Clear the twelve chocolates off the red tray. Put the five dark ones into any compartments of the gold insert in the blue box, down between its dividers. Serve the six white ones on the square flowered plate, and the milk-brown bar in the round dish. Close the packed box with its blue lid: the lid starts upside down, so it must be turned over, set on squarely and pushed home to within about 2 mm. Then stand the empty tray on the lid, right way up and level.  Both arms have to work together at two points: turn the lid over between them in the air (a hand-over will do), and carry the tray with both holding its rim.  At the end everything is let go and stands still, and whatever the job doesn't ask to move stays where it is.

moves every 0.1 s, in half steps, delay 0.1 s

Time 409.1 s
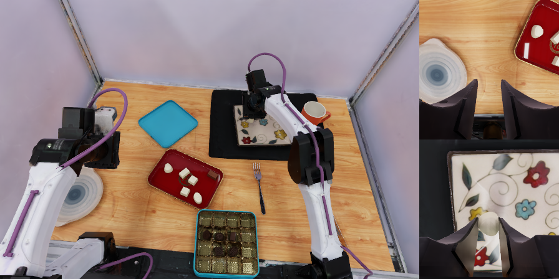C556 R549700412498583556600500503030 L438667343504581558600501492034

R497490508
R499490508
R498492506
R498492504
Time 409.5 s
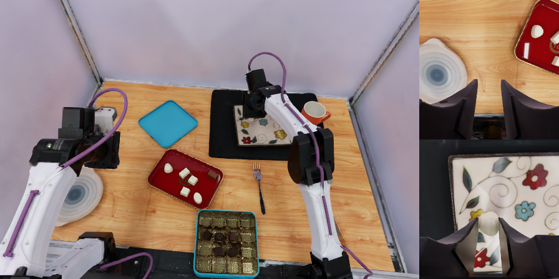C556 R549699413498582557600500503030 L438667343504581558600501492034

R500496502
hold
hold
hold
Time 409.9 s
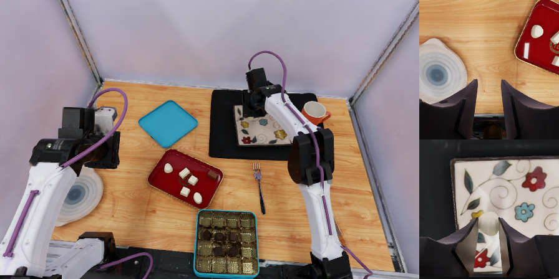C556 R549698414498581558600500503030 L438667343504581558600501492034

hold
R496516498
R494532496500496500490
R494542496
R495554492
R495544492
R494532496
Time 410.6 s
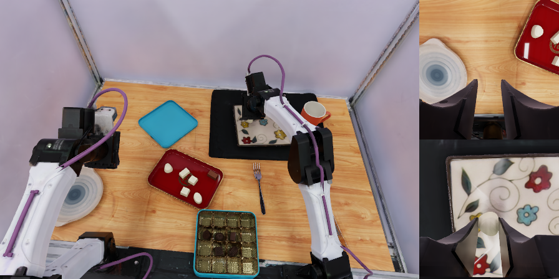C556 R549703414498581558600500503030 L438667343504581558600501492034

R494528496
R495526492
R495526490496496498514
R497526486494498498511
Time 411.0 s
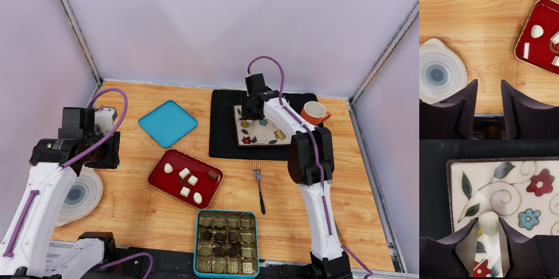C556 R549704415497580560600501503031 L438667343504581558600501492034

R497524486494498498509
R497524486494496498500
R488486477494492498500
R480446465494488498500
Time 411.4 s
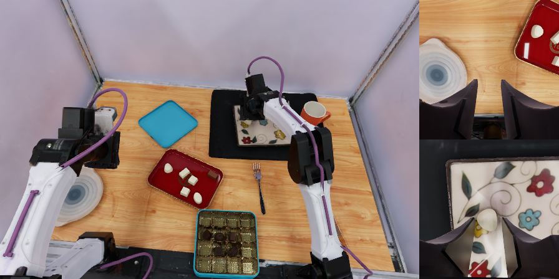C556 R549705414497580559600501503041 L438667343504581558600501492034

R441430424494472498500
R411418388498456498500
R372418354502440500500
R348426346508428501500
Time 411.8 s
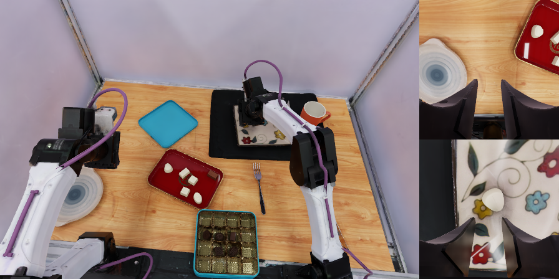C556 R542701400492585553599499516041 L438667343504581558600501492034

R342444354510426505500
R352468357508428503500
R363478359506430504509
R364478356506430504509
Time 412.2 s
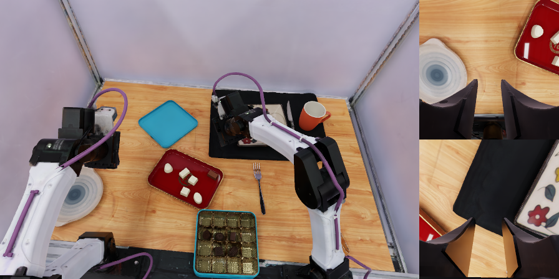C556 R520698377474584547587500549042 L438667343504581558600501492034

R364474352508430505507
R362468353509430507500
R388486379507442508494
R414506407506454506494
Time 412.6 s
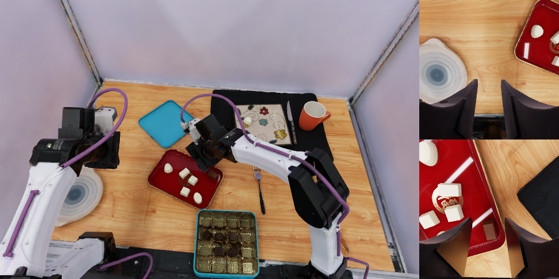C556 R499698354459584536566500575048 L438667343504581558600501492034

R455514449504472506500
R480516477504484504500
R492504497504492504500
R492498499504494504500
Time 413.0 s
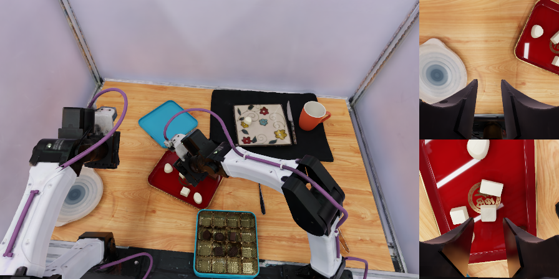C556 R494701348454583532558500582044 L438667343504581558600501492034

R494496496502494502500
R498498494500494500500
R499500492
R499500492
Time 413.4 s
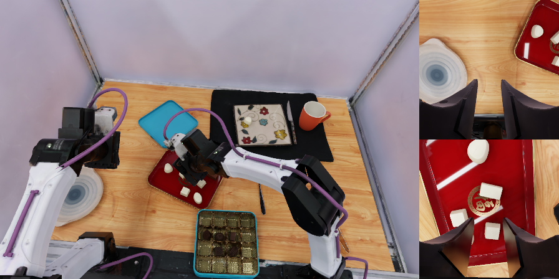C556 R493701349453582533557500582044 L438667343504581558600501492034

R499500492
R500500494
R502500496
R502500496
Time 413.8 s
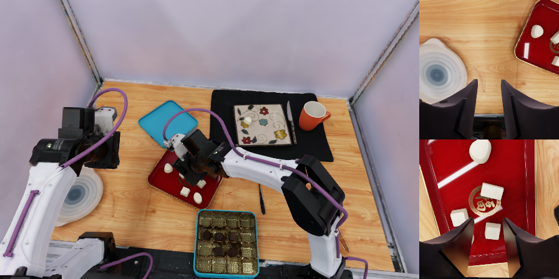C556 R493701348452582532556500583044 L438667343504581558600501492034

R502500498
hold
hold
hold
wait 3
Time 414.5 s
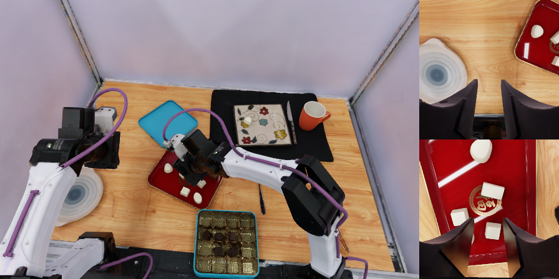C556 R493701348453582532556500583044 L438667343504581558600501492034

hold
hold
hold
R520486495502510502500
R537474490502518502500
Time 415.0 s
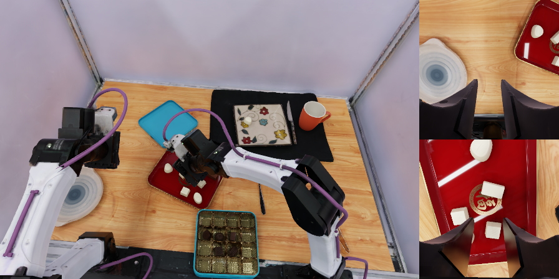C556 R494701348453583531556500583044 L438667343504581558600501492034

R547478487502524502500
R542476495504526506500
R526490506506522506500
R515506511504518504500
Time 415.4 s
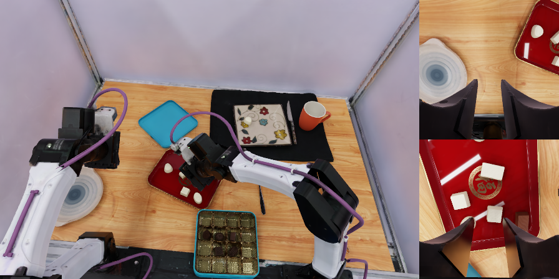C556 R500700343456584532561501580044 L438667343504581558600501492034

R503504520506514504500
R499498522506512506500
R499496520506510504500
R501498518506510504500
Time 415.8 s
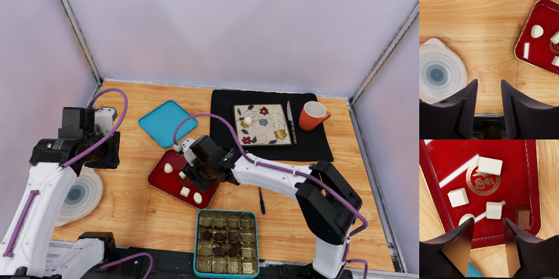C556 R501701343456583533562501578044 L438667343504581558600501492034

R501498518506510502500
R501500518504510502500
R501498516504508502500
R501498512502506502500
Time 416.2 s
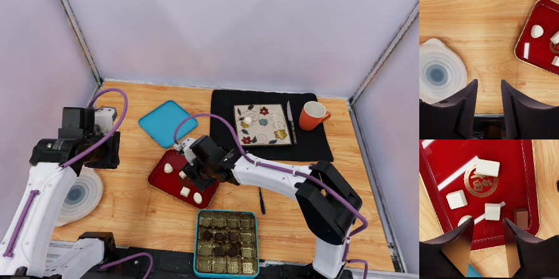C556 R501700344456583536564501577044 L438667343504581558600501492034

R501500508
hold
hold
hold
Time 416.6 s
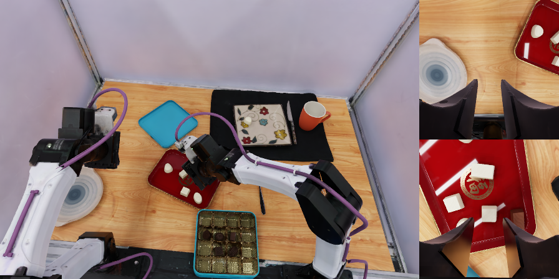C556 R501700345457582538566500575044 L438667343504581558600501492034

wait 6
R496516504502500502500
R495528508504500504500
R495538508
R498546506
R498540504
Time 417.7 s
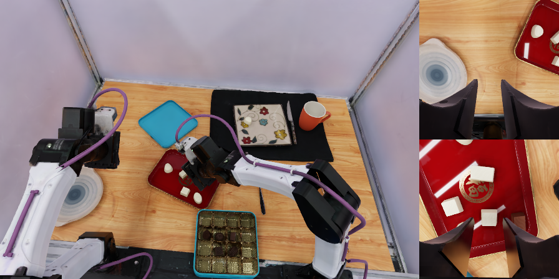C556 R500704346456581538566500575044 L438667343504581558600501492034

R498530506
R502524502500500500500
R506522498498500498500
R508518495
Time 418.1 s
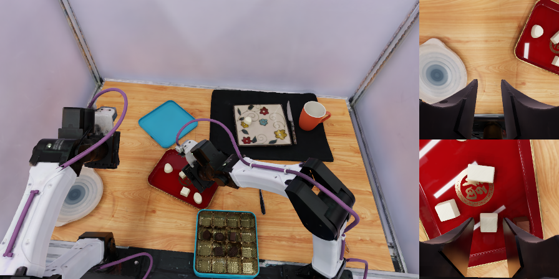C556 R500707346455581539566500575044 L438667343504581558600501492034

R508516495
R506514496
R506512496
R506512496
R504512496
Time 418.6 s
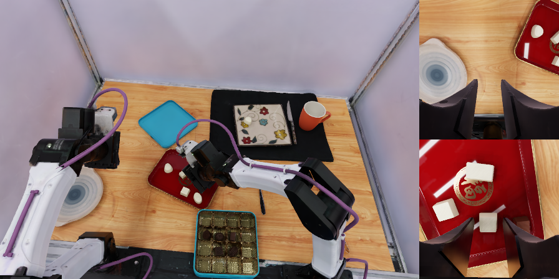C556 R501708346456581538566500575044 L438667343504581558600501492034

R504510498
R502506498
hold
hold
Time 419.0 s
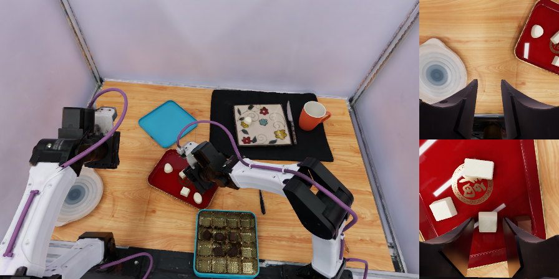C556 R501709346456582538566500575044 L438667343504581558600501492034

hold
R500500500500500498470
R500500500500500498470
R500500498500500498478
